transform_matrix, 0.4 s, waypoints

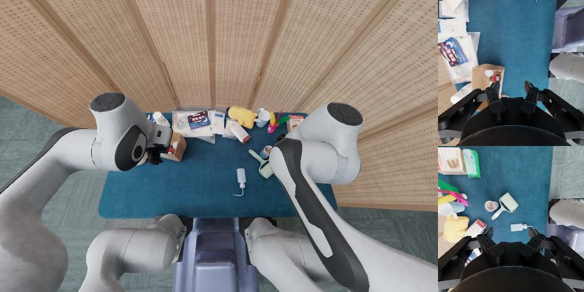R 336 -253 305, 1 2 -100, -100 2 -1, 85. L 334 249 299, -3 2 -100, -100 3 3, 62. Camera 154 -3 865, 37 1 -93, 4 -100 1
right matrix: -0.025 -1.000 0.009 0.336 -1.000 0.025 0.018 -0.253 -0.019 -0.009 -1.000 0.305; gripper: 0.085
left matrix: -0.028 -0.999 -0.028 0.334 -0.999 0.028 0.016 0.249 -0.015 0.028 -0.999 0.299; gripper: 0.062

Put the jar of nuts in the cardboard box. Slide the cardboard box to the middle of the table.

right matrix: 0.048 -0.999 0.001 0.426 -0.999 -0.048 0.008 -0.293 -0.008 -0.001 -1.000 0.178
left matrix: -0.126 -0.992 -0.009 0.487 -0.992 0.126 0.006 0.325 -0.005 0.010 -1.000 0.227; gripper: 0.040
